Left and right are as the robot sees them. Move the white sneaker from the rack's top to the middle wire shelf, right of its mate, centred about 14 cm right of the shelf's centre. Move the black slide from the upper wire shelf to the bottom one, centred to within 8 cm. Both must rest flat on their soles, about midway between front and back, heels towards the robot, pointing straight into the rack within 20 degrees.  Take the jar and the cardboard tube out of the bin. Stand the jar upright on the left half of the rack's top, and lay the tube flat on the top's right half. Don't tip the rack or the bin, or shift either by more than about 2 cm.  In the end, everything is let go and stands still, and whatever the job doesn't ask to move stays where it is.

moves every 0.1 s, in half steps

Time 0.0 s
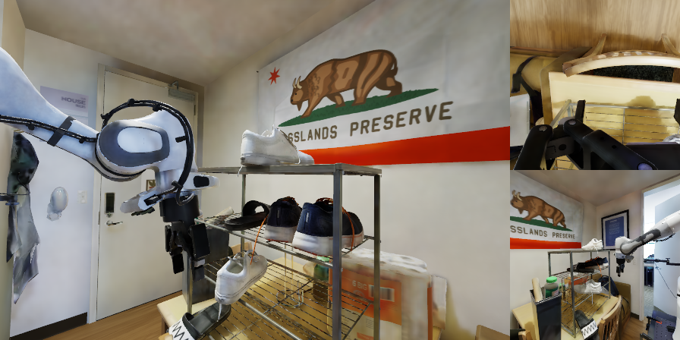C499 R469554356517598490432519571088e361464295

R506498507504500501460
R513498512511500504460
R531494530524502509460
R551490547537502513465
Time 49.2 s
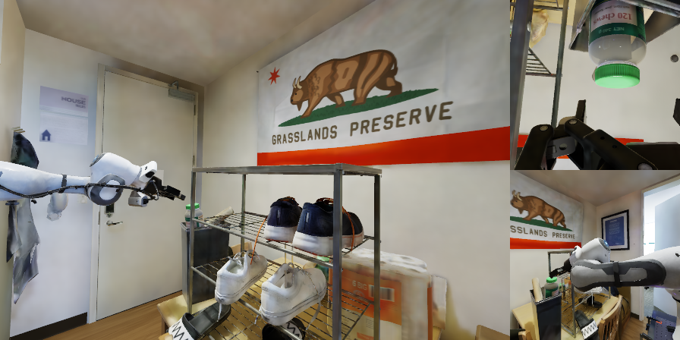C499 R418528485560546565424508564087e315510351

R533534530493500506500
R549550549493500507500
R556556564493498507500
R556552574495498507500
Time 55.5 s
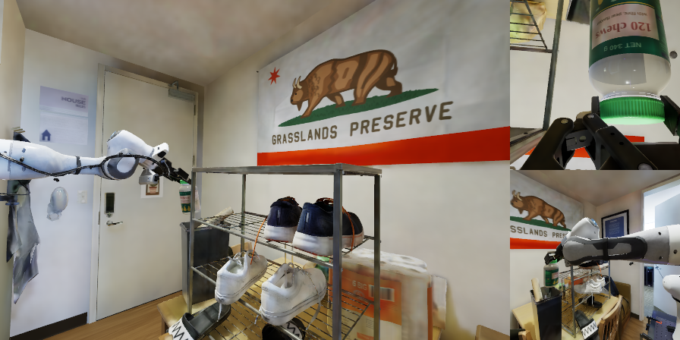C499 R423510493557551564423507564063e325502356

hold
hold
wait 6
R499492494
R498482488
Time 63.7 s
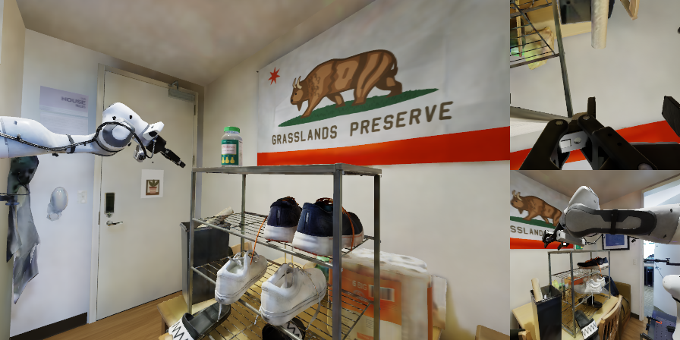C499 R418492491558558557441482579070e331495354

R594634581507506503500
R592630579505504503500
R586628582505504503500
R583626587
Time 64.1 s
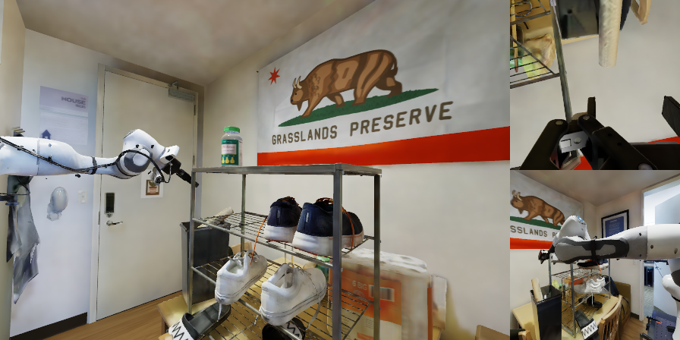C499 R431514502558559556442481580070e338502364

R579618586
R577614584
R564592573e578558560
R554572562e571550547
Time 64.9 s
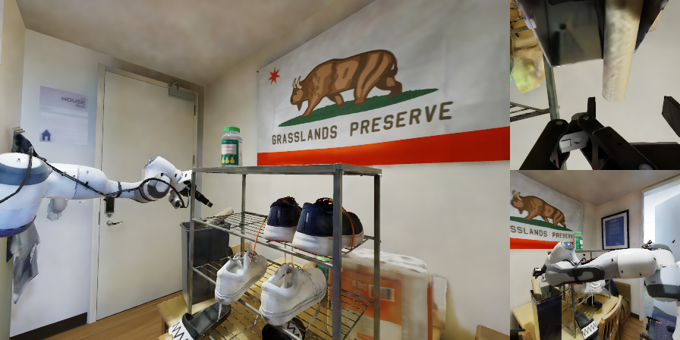C499 R444537515558558557442481579070e351514376

R515508515
R515506513
R517506511
R516506509
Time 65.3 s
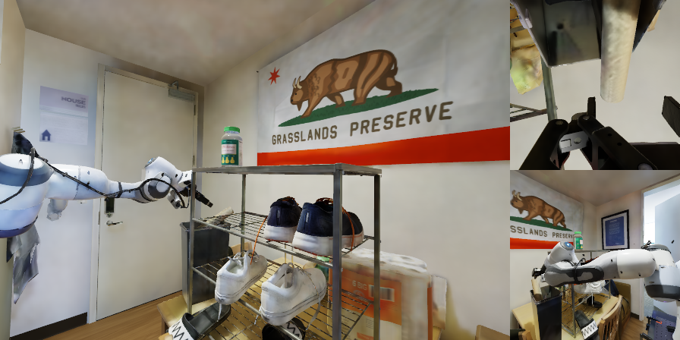C499 R443537516558558557442481579070e352515377

R516508509
R516508507
R516506507
R511504504
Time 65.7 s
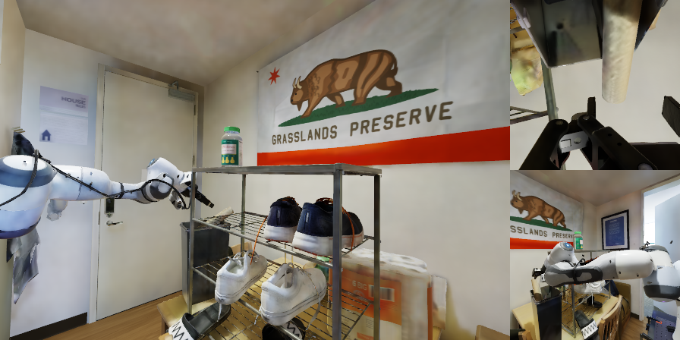C499 R445538517559558557443479579070e353515377

R505502503
hold
R496500499
R496500499
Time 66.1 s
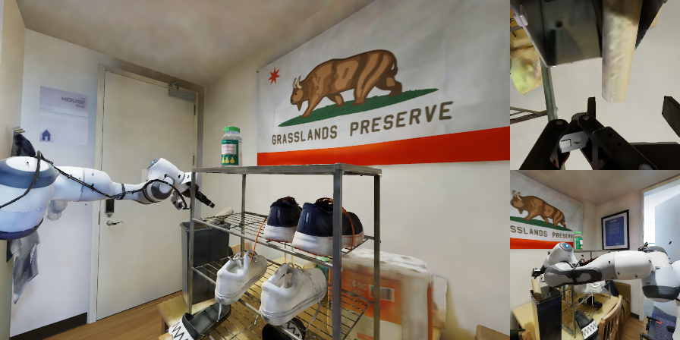C499 R446538517559557557443479580070e355516378

R497500496
R499502496
R499502496
R499502496
R499502496
R499502496
R499502496
R499500496
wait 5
R502506502
R506516507500498502500
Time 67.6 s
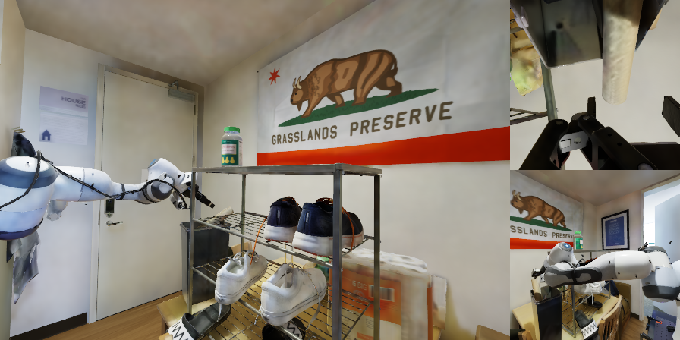C499 R446539517559558557443480580070e355516378

R515538521
R526560536500496502500
R535574550
R543578561502494500500
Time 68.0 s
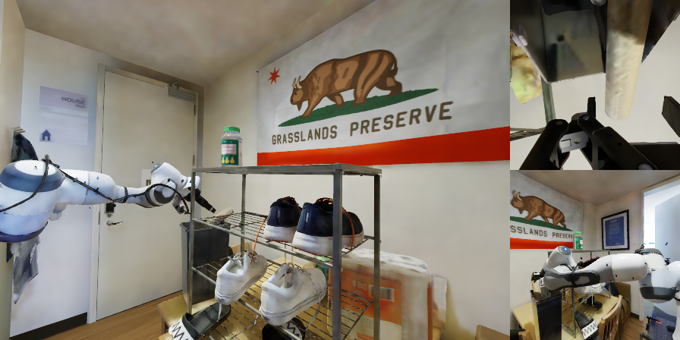C499 R448546519557560556443480580070e358519380

R541572561504496497500
R537564560504496497500
R525550552504496497500
R516540546
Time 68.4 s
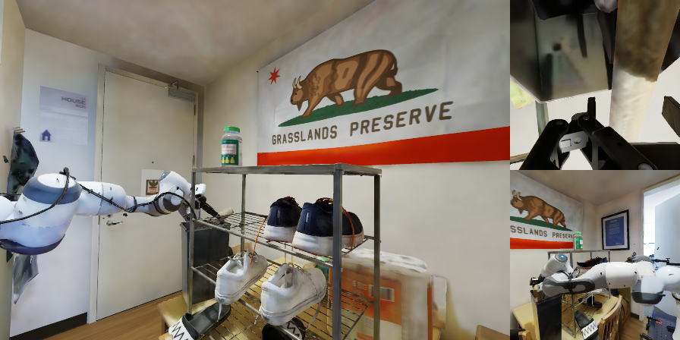C499 R453554525557560556443480579070e367527383

R510530537
R504522530
R503516524
R502514518
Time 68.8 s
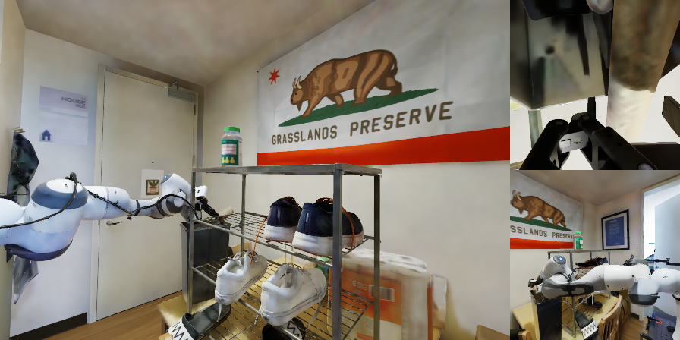C499 R454556527557559557442480579070e371530383

R501514514
R502514512
R502516512502498500460
R504516509502500500460
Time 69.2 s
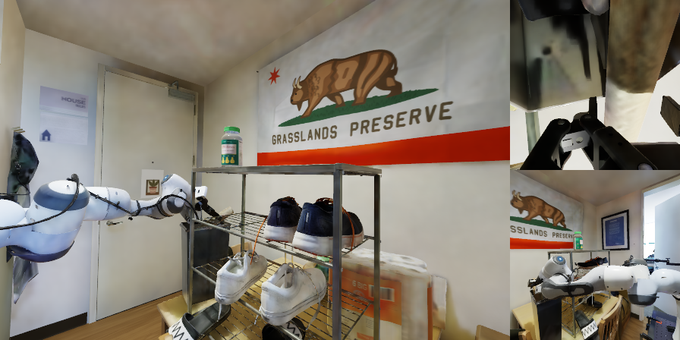C499 R454557528557559557442480579062e373531384

R504512507502500500460
R501506506502500500460
R501498504502498500460
R498494502502498500464
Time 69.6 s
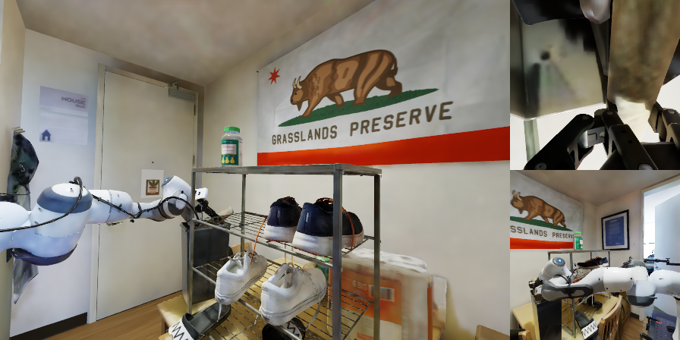C499 R454558529557559558442480579034e374533384

R500496500500500500466
R500496500500500500466
R500498500500500500466
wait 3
R499488496
R497476495
R494454491
R491434486
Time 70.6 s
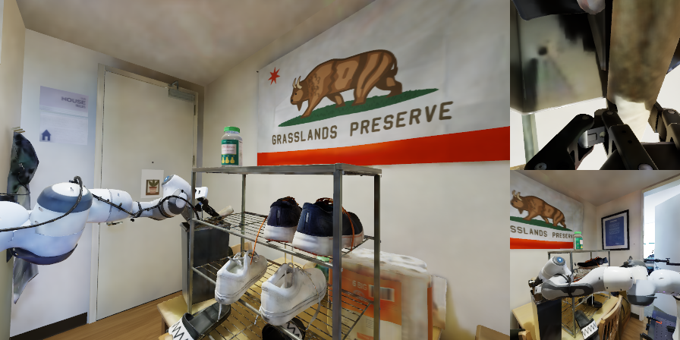C499 R454556529557558558441479578034e374532384

R481410477
R474398471
R463388461493500504490
R458382454491500506490
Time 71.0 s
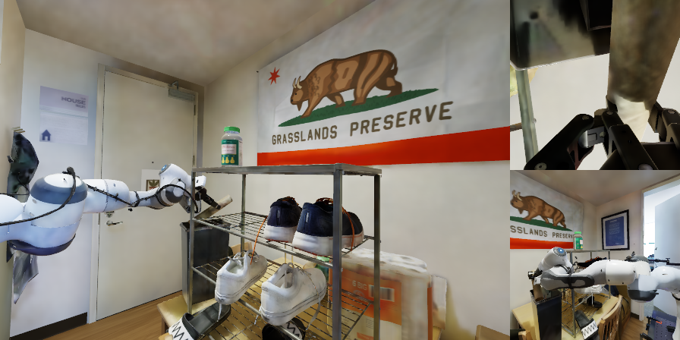C499 R452540528557556560441477578034e372525382

R460398453491500506490
R466416454491500506490
R477446460489500504490
R486468464488500502490
